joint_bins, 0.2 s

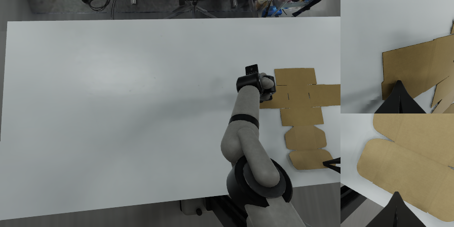R joints -56 98 -87 -133 80 42 -3, 190 -236 71, 0 34 -94, 33 -89 -32, 0. L joints -56 11 -73 -51 124 46 11, 469 -36 12, 1 -58 -81, 0 -81 59, 0. Camera 347 381 624, 12 -8 -99, -7 -100 7

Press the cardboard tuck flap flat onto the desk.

134 123 127 132 126 122 130 0 128 128 128 128 128 128 128 0
